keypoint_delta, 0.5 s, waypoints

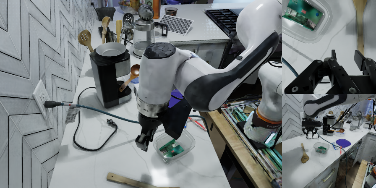R 19 545 376, -6 100 -3, -45 -5 -89, 40. Camera 688, 0 66 76, 100 0 0

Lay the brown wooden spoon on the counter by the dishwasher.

R512484606499502479489495496
